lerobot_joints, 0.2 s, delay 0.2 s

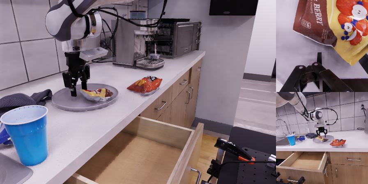R joints 0 55 -10 -66 9 120 -23, 765 -76 27, 0 0 -100, -19 98 0, 68. Camera 177 443 317, 48 -80 -36, -86 -51 0
{"j1.pos": 0.4, "j2.pos": 55.4, "j3.pos": -9.5, "j4.pos": -65.6, "j5.pos": 9.1, "j6.pos": 120.3, "j7.pos": -22.6, "grip.pos": 78}

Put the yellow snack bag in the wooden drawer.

{"j1.pos": 0.4, "j2.pos": 55.6, "j3.pos": -9.6, "j4.pos": -65.7, "j5.pos": 9.1, "j6.pos": 120.6, "j7.pos": -22.5, "grip.pos": 78}
